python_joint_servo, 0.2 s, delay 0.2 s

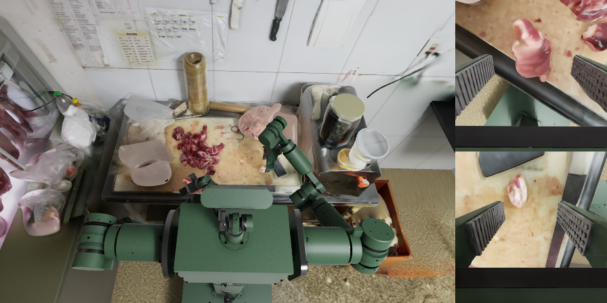R joints 154 -108 52 66 32 -123 -44, 456 -174 136, 1 1 -100, -99 -11 -1, 62. L joints -91 -118 160 -106 44 131 -74, 352 177 97, 35 21 -91, 53 -85 1, 85. Camera -181 28 1309, 52 -1 -86, 1 -100 2
right.servo_j([2.687, -1.890, 0.907, 1.153, 0.560, -2.144, -0.765])
right.gripper.move(0.062)
left.servo_j([-1.588, -2.065, 2.787, -1.852, 0.768, 2.278, -1.300])
left.gripper.move(0.085)

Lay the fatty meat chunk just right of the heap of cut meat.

right.gripper.move(0.064)
left.servo_j([-1.578, -2.063, 2.763, -1.824, 0.762, 2.247, -1.321])
